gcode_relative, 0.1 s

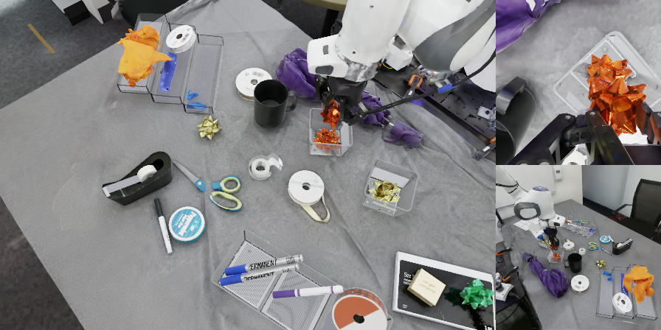R 448 -162 114, 0 0 -100, 3 100 0, 37. Camera 902 52 777, -31 -34 -89, -74 67 0

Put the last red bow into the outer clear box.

G91 G1 X1.0 Y-0.4 Z-7.6 A0.0 B0.0 C0.0 S0.2
